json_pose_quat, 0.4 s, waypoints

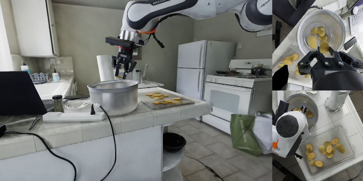R 775 219 169, 22 15 -96, 93 27 26, 45. Camera 219 692 243, 67 -71 -21, -73 -68 -3
{"arm": {"position": [0.775, 0.219, 0.169], "rotation": [0.047, 0.590, 0.796, 0.126], "gripper": 0.045}}

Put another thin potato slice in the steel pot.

{"arm": {"position": [0.794, 0.284, 0.095], "rotation": [0.075, 0.660, 0.734, 0.141], "gripper": 0.035}}
